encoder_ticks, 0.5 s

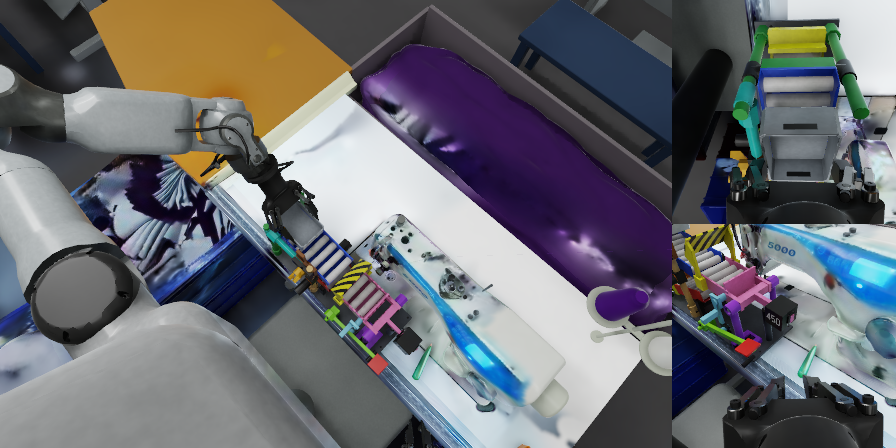R joints -4 -9 -107 132 36 14 18, 203 -197 123, 55 51 -66, 68 -74 0, 23. L joints 157 2 -96 -111 149 -1 -51, 306 239 185, 2 -60 -80, 100 3 0, 68. Camera 137 -34 1086, 24 25 -94, 73 -69 0
2002,1942,825,3546,2457,2202,2253,23,3835,2073,950,781,3739,2033,1464,68

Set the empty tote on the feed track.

2002,1942,825,3546,2457,2202,2253,23,3849,2088,962,797,3741,2048,1486,27
